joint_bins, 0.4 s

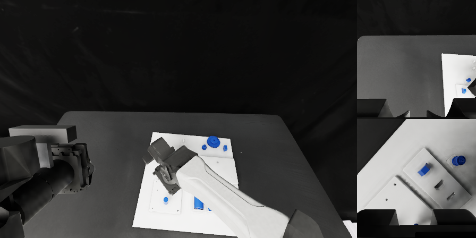R joints 38 125 101 -55 0 0, 334 11 41, 15 12 -98, 62 -79 0, 10. L joints 0 72 72 -40 0 1, 341 248 235, 76 -1 -64, -2 -100 0, 27. Camera 187 33 632, 63 -6 -77, -5 -100 4

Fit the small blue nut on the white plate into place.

128 129 128 129 128 128 0 128 128 128 128 128 128 92
